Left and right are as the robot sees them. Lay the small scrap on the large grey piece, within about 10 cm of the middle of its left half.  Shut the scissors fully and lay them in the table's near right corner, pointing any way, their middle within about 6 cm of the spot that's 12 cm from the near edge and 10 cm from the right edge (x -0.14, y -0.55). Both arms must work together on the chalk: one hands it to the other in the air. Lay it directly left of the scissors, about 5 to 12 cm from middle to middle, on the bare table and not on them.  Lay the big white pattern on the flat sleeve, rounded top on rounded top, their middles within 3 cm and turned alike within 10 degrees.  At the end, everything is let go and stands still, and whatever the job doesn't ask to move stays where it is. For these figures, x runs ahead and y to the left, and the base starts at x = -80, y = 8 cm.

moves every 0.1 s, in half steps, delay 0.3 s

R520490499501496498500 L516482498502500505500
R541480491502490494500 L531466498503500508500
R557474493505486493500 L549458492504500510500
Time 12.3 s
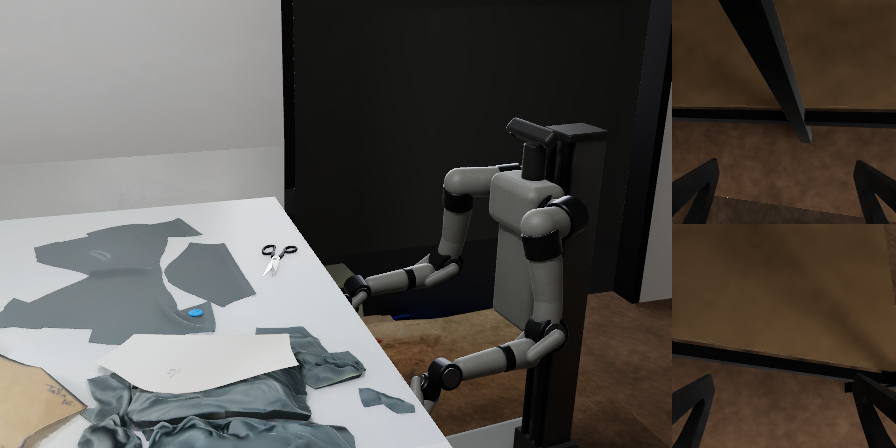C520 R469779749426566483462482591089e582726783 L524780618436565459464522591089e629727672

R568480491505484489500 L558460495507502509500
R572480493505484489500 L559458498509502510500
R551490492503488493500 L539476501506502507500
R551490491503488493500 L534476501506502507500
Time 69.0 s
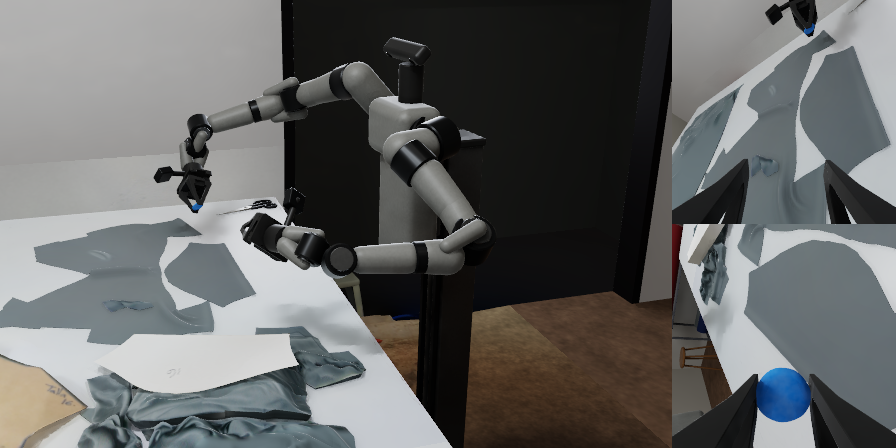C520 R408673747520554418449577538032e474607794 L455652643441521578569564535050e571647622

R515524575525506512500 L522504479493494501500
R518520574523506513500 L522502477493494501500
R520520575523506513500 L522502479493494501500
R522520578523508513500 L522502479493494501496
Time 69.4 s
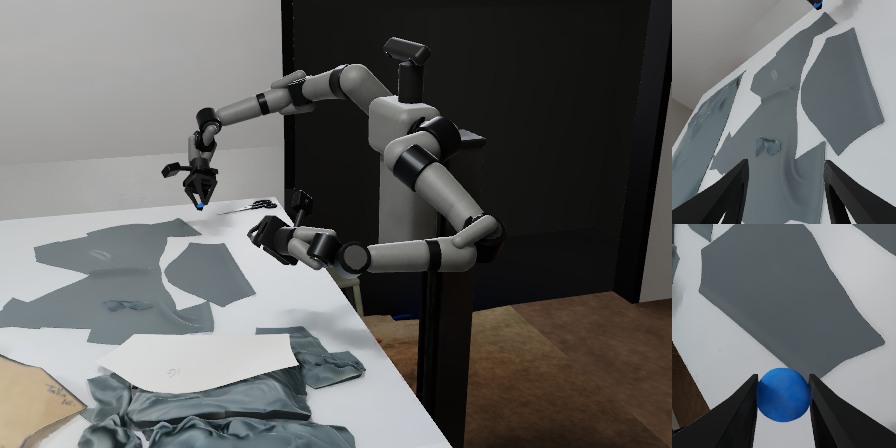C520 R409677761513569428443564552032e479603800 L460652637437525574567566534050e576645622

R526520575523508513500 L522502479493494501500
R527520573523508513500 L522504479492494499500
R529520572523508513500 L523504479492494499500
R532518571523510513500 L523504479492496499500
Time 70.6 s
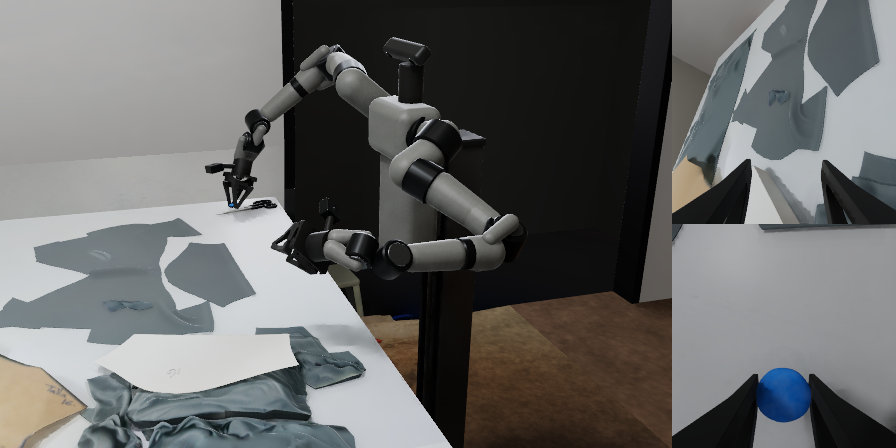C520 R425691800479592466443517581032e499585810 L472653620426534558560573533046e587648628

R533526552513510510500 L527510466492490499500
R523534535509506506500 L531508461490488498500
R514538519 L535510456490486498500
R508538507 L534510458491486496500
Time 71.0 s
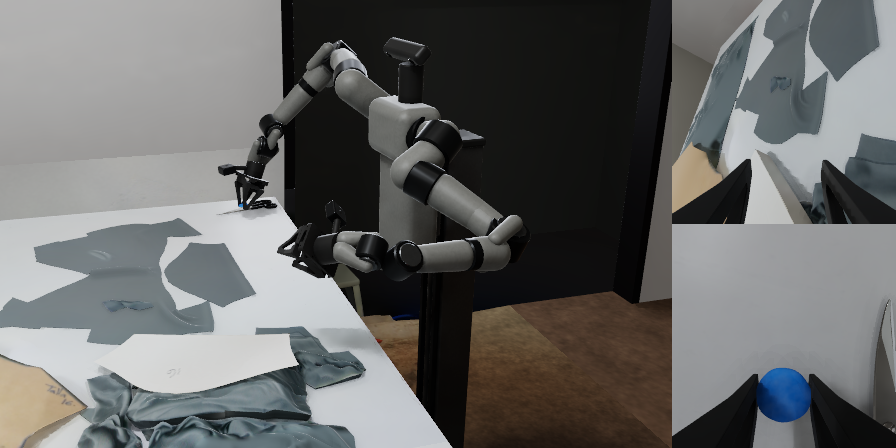C520 R431694809469593478448503585032e502583811 L476653615423536553558574533046e590650631

R501528496 L534510458491486496500
R501520496 L534510458491484496500
R500508500500500500520 L535512456493484497495e506520528
R500502500500500500520 L535512456493484497495e502522527
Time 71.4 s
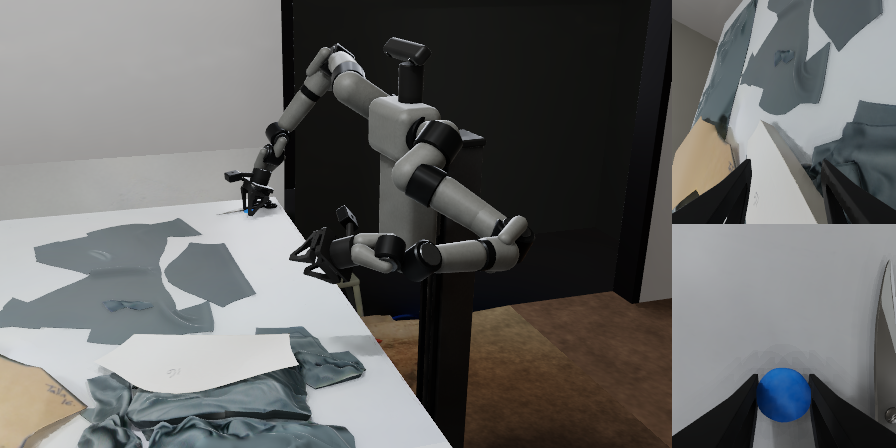C520 R433701813467593481450500587032e501585811 L482654606419540543555576534046e593652635

R499500502500500500512 L535510456493484497500
R500498500 L534502458491484496500
L534510458491484494500
R500498500 L537514457493484495500
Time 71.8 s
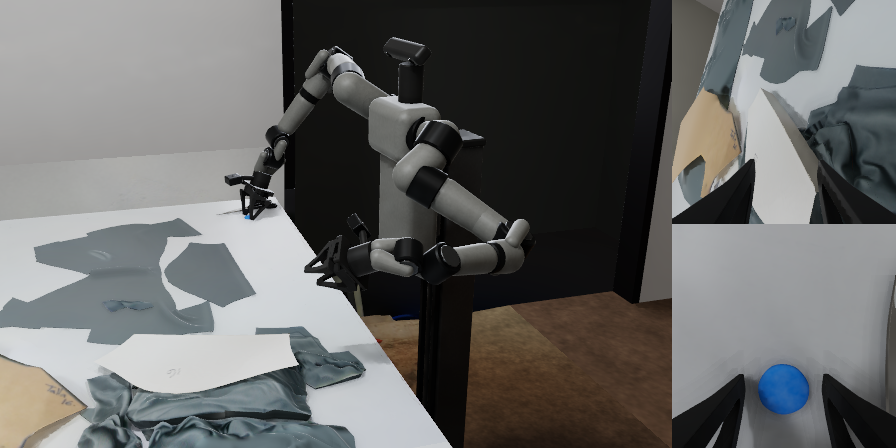C520 R434703812467593481450500586050e500587811 L489656598415543531553577536041e594655639

R499478502 L521508474495490496500e491516516
R500458500 L507504492e487518512
R499434502 L498496499
R500426506 L494498504
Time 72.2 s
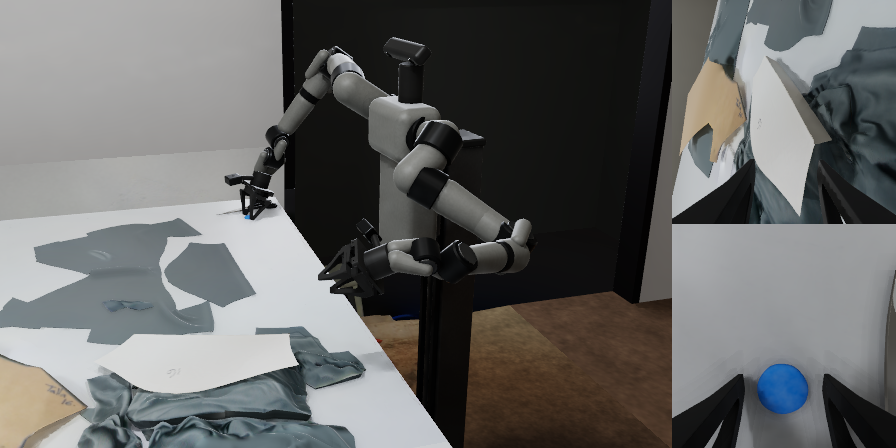C520 R434703812467593481450500587050e501586811 L496657589414547520551578537041e596656642

R500432504 L496502505
R503460503 L496502505
R501466503
R502466501 Le490508504
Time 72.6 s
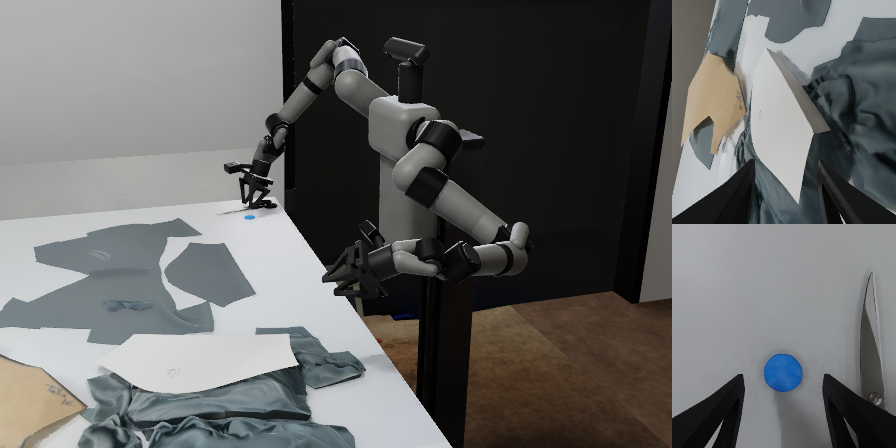C520 R434692812467593482450499587050e505580811 L497657588414547518550578537041e594659644

R500462500 Le488510504
R499466502
R502474501
R502478501
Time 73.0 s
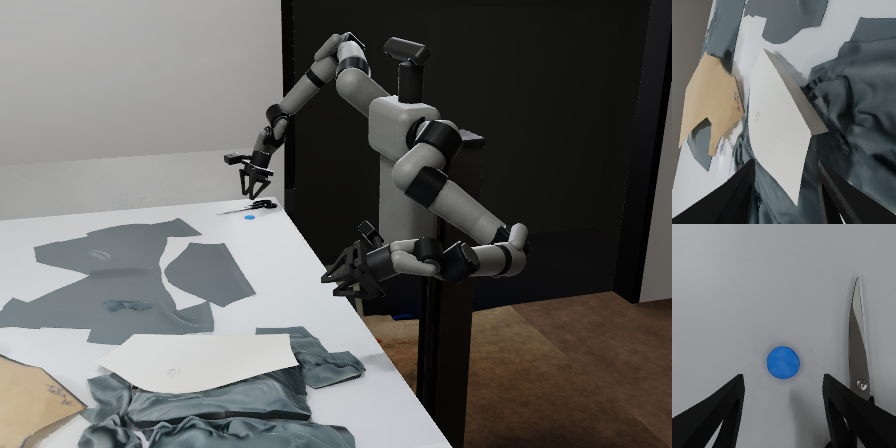C520 R434686813467593482450499587050e508576810 L497658589414548518551578537041e594659644

R502478501
R502478501
R501480503
R500484500
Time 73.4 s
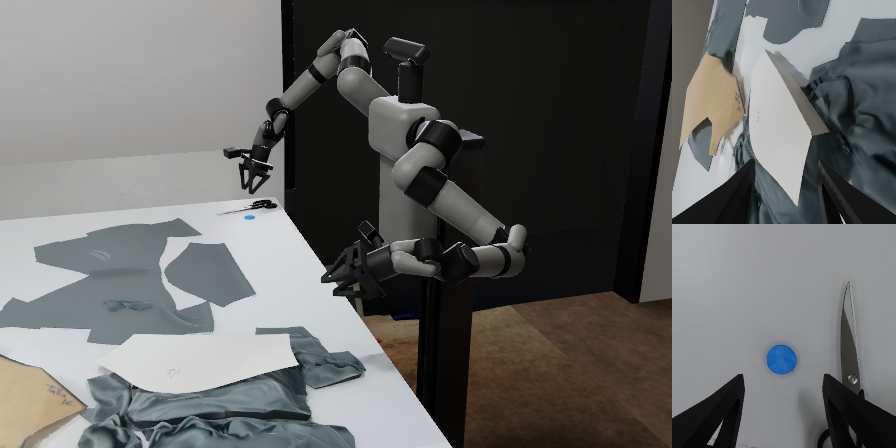C520 R434682813467593482450499587050e511574810 L496658589414548518551578537041e593660644

R503490499
R504492500
R504494501
R502494501
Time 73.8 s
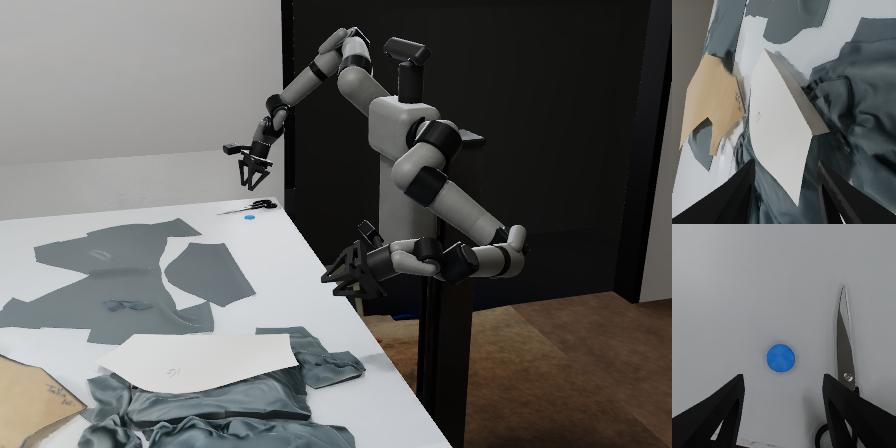C520 R433679813467593482451499587050e512573810 L497658589414548518551578537041e593660644

R502496501
R502496501
R502494501
R502496501
hold
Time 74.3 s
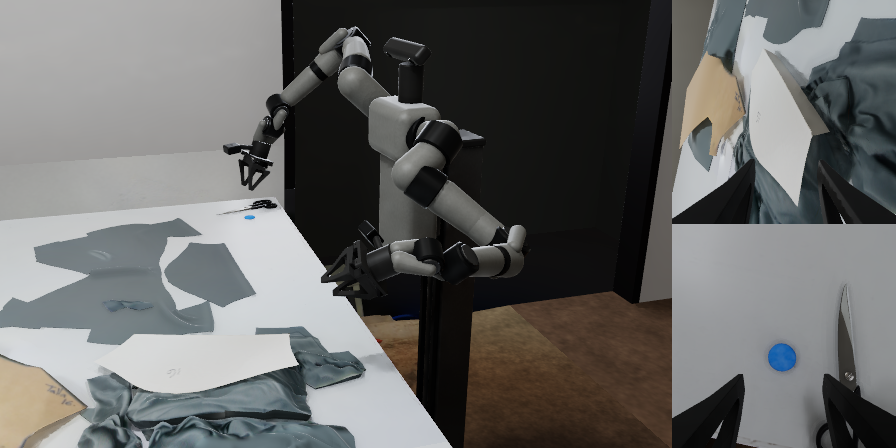C520 R434679813467593482450500587050e512573810 L496658589414548518551578537041e593660644

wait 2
L497506497496498505500
L494514493490494509500
L490524487484488517500
L486528486478486522500
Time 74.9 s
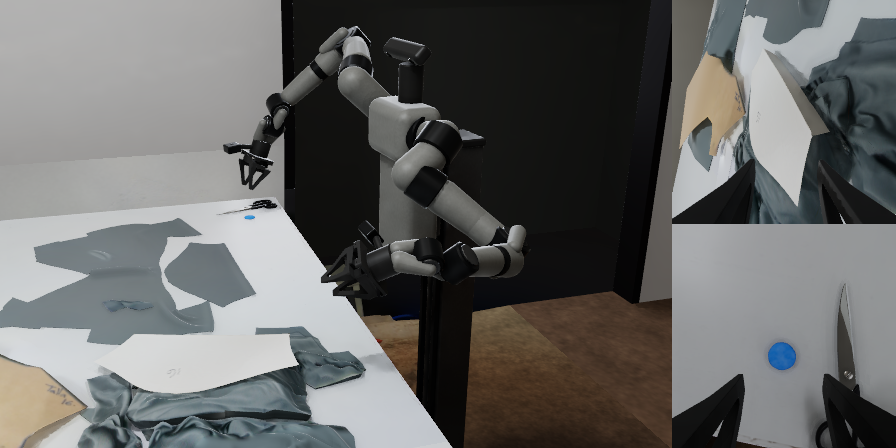C520 R434679813467593482450500587050e512573810 L496658589414548518551578536041e593660645

L484532485477484521500
L485528483476484523500
L486524486478486523500
L488522487484488519500
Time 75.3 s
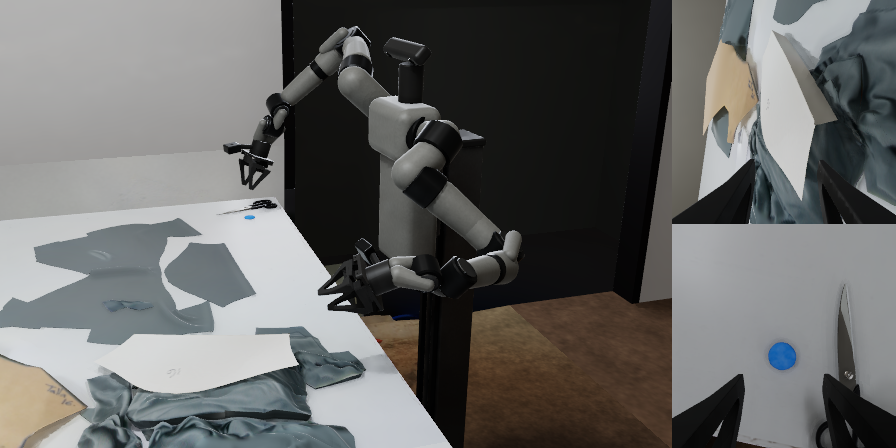C520 R434679813467593482450500587050e512573810 L494665586409541505540587529041e590665649

L493518484488488514500
L497506490492494510500
L499504493494494509500
L499508491493494508500
